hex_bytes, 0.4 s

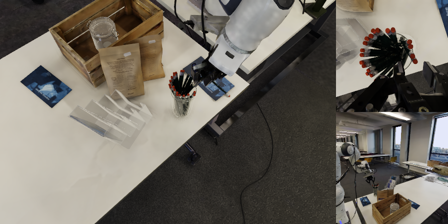R 100 644 428, -33 94 3, 90 30 30, 36. Camera 827, 0 89 46, 100 -1 0

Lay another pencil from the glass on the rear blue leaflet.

7FD7FF81D800800800979
